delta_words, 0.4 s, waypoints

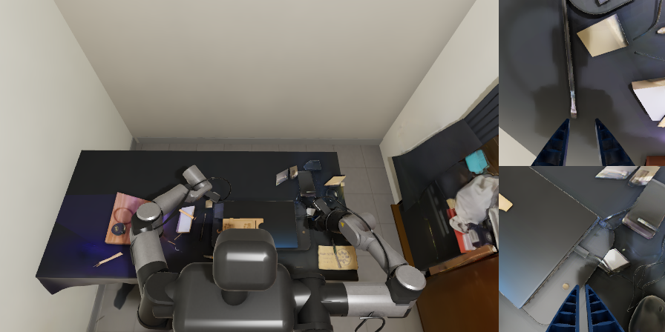R 296 1244 462, -35 85 40, 76 0 65, 6. L -260 1317 633, -15 95 28, -41 20 -89, 26. Camera 1402, 0 86 51, 100 0 0

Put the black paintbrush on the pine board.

R right 0 tipaway 0 close 1 L right 35 up 3 away 17 tipaway 1 close 6
